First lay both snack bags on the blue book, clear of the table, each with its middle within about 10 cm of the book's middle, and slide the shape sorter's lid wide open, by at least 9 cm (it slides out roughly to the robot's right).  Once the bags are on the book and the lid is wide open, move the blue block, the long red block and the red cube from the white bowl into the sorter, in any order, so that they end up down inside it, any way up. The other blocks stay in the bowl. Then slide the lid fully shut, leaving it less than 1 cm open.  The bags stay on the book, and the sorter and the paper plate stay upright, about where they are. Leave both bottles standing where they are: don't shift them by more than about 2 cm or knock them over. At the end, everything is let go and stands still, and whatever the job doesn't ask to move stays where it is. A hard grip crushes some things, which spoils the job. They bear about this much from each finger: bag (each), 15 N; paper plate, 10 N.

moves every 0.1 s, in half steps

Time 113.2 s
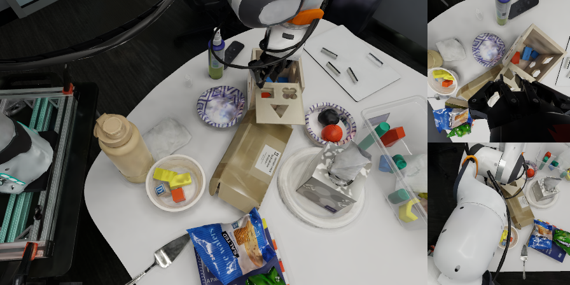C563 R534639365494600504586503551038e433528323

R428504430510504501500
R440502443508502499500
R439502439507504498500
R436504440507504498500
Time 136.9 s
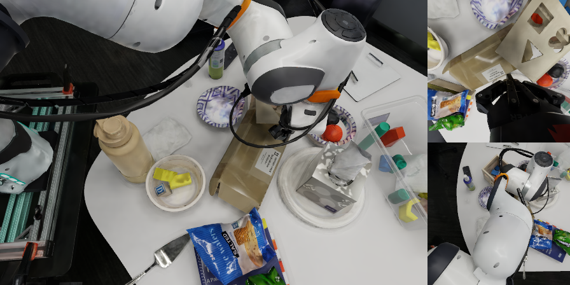C563 R546655333499600500582501557000e440537315

R493490499
R493490499
R493490499
R492490501
R490490499
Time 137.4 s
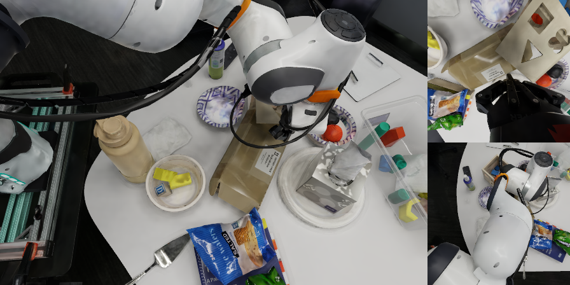C563 R546655334499600500581500559000e440537316

R490490499
R491490498
R494492498
R496496499
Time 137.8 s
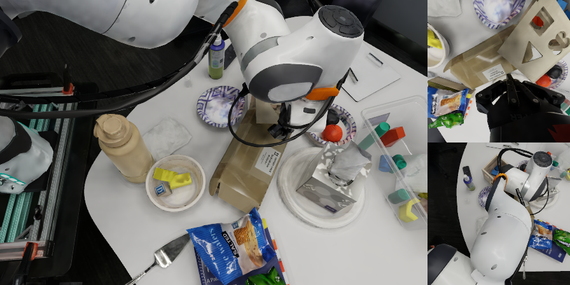C563 R545654333499600500580501559000e439536316

hold
hold
hold
hold
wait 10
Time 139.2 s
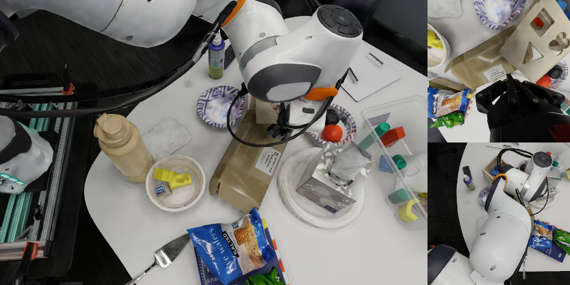C563 R545654333499600500581501559000e439535316

R503502518
R504502538
R504502559
R506502576
R508502583
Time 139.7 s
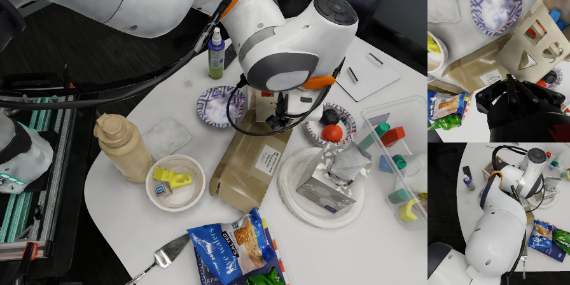C563 R544654341499600500579500561000e439535319

R509504584500506500500
R510504583500506500500
R510504577500506500500
R508504555499506502500
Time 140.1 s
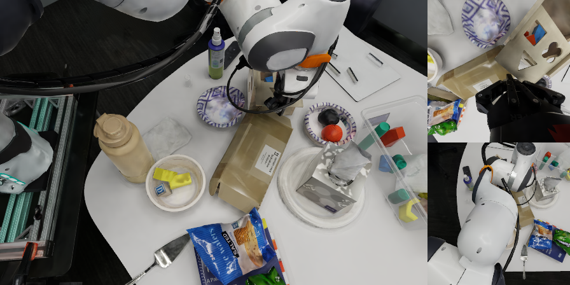C563 R545654353500600501580499560000e440536323

R508504546499506502500
R509504539499506502500
R508504536497506503500
R507504535497506503500
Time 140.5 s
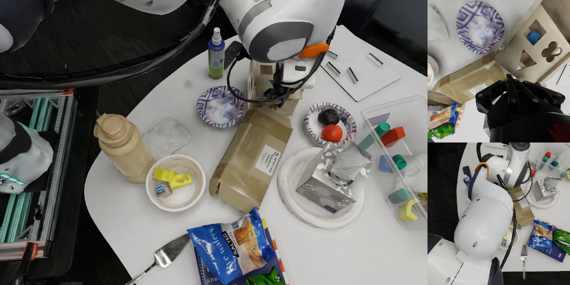C563 R545654359501600501580499560000e441537325

R505504525497506503500
R504504520497504503500
R504504517497504503500
R503502518497504503500
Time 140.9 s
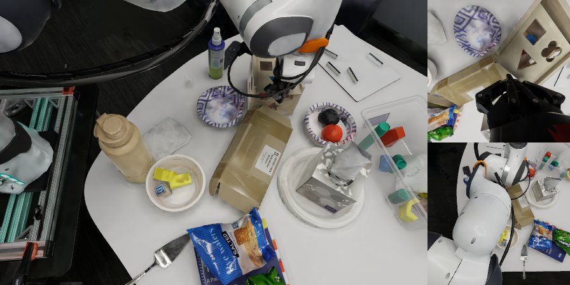C563 R546654362501600502580498560000e442538326

R503502521497506503500
R502502523496506505500
R501502517496506505500
R502502510497504503500
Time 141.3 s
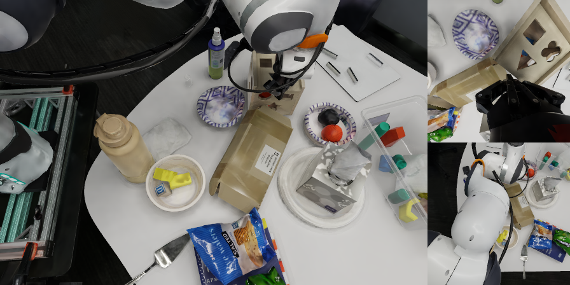C563 R546654365501600502580498559000e442539328

R502504504497504503500
R503504500497504503500
R503504500497504503500
R503502500497504503500
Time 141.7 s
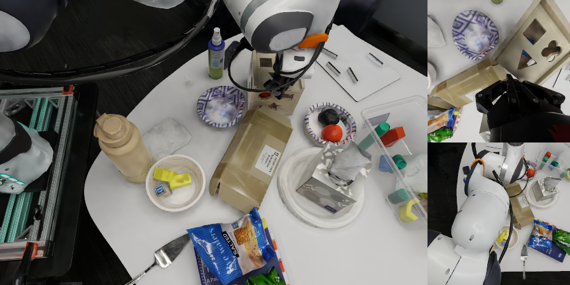C563 R546654365500600502581499559000e442539328

hold
hold
hold
hold
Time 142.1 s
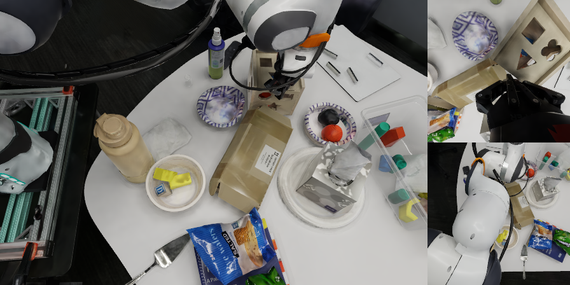C563 R546654365499600501582500558000e443540328

hold
hold
hold
hold
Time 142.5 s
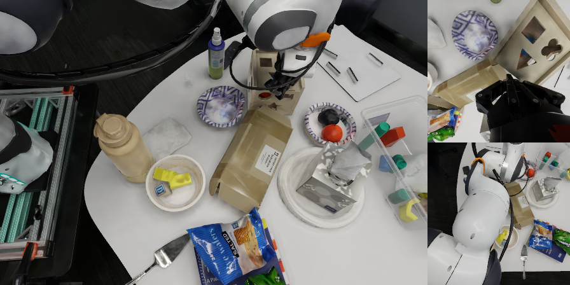C563 R546654365499600500581500558000e443540328

R497488485
R498474469
R497438455500500500540
R493404444500500500540
R489376448500498500540
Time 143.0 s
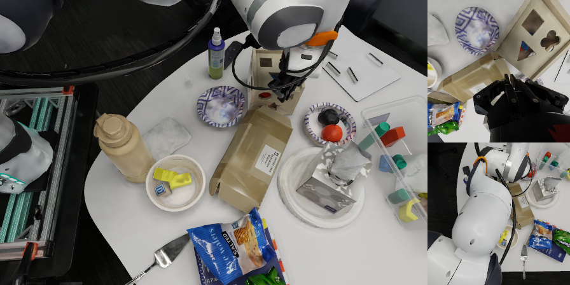C563 R548648360500600499583501556015e441538327

R486364461502496501540
R481384479504494501540
R481410489506494502540
R481450494506494502540
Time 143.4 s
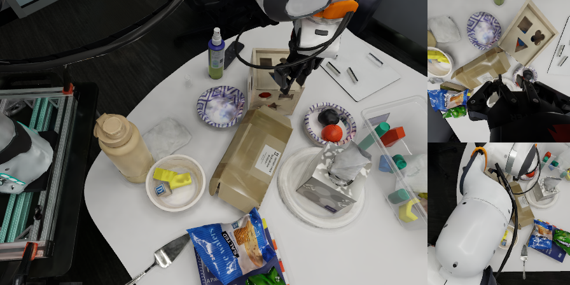C563 R548632356501600498583501556045e436532325

R483478498506494502540
R484494500506494502534
R486498501506496502525
R486498501506496502517
